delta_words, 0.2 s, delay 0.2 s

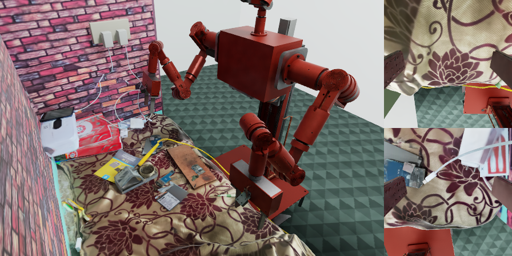R -229 641 1138, -16 98 -12, -42 4 91, 94. L 181 672 493, 2 100 -1, -55 2 83, 94. Camera 793, 0 56 83, 100 0 0

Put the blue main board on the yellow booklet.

R right 33 down 25 near 31 tipnear 1 ccw 27 tipleft 2 L up 1 near 2 tipaway 0
